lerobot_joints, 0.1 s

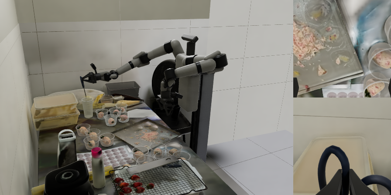R joints -59 33 -61 -45 77 -22 -5, 713 -321 313, 99 10 -3, 10 -99 2, 7. L joints -22 105 -15 -133 -30 -62 -53, 310 289 233, 1 0 -100, 0 100 0, 89. Camera 941 1622 858, -34 -88 -34, -93 36 0
{"right_j1.pos": -58.6, "right_j2.pos": 32.7, "right_j3.pos": -61.3, "right_j4.pos": -45.3, "right_j5.pos": 77.1, "right_j6.pos": -22.4, "right_j7.pos": -5.0, "right_grip.pos": 8, "left_j1.pos": -22.1, "left_j2.pos": 104.9, "left_j3.pos": -14.7, "left_j4.pos": -133.4, "left_j5.pos": -30.0, "left_j6.pos": -62.3, "left_j7.pos": -52.5, "left_grip.pos": 99}

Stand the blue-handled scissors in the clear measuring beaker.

{"right_j1.pos": -57.0, "right_j2.pos": 32.4, "right_j3.pos": -61.6, "right_j4.pos": -45.1, "right_j5.pos": 76.8, "right_j6.pos": -23.5, "right_j7.pos": -4.4, "right_grip.pos": 0, "left_j1.pos": -22.1, "left_j2.pos": 104.9, "left_j3.pos": -14.7, "left_j4.pos": -133.4, "left_j5.pos": -30.0, "left_j6.pos": -62.3, "left_j7.pos": -52.5, "left_grip.pos": 99}
